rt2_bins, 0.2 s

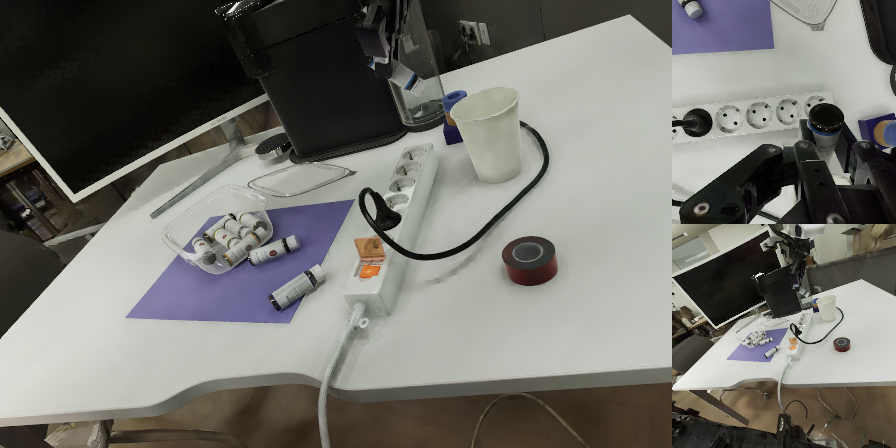R 619 -287 204, 23 33 -91, 95 -27 15, 22. Camera 35 -421 374, 76 39 -52, 21 -90 -38

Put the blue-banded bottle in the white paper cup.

0 130 108 129 137 131 115 255
